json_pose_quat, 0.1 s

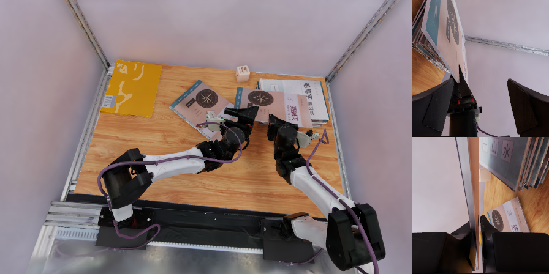R 395 -225 179, 93 -16 -33, -34 -4 -94, 5. L 356 -130 240, 93 -32 -20, 21 0 98, 77. Camera -42 17 921, 41 1 -91, 7 -100 2
{"right": {"position": [0.395, -0.225, 0.179], "rotation": [0.349, -0.556, 0.598, -0.460], "gripper": 0.005}, "left": {"position": [0.356, -0.130, 0.240], "rotation": [0.527, 0.614, 0.473, 0.348], "gripper": 0.077}}

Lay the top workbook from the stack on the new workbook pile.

{"right": {"position": [0.397, -0.221, 0.211], "rotation": [0.377, -0.517, 0.599, -0.481], "gripper": 0.000}, "left": {"position": [0.353, -0.137, 0.223], "rotation": [0.515, 0.632, 0.468, 0.342], "gripper": 0.078}}
